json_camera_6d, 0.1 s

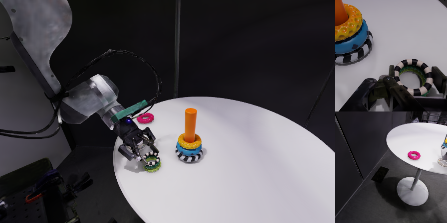R -59 162 517, 68 72 -14, -57 40 -72, 59. Camera 428, -2 -88 -48
{"arm": {"position": [-0.059, 0.162, 0.517], "rotation": [0.461, -0.570, -0.680, -0.567, 0.401, -0.720], "gripper": 0.059}}

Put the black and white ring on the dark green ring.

{"arm": {"position": [-0.058, 0.162, 0.517], "rotation": [0.459, -0.570, -0.681, -0.568, 0.401, -0.718], "gripper": 0.019}}
